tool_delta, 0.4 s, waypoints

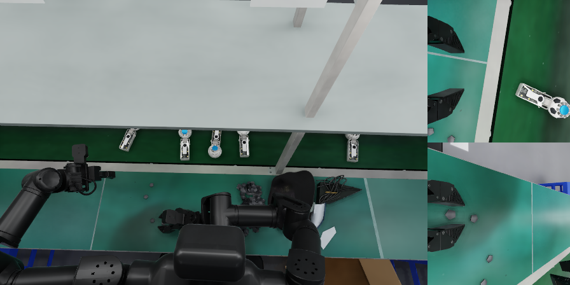R -223 1203 188, -70 72 4, 4 -1 100, 34. L -475 1120 364, -3 97 25, 99 0 12, 66. Camera 1224, 0 91 42, 100 0 0

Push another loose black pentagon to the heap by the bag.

R490498489500499501475 L500500500500500500501
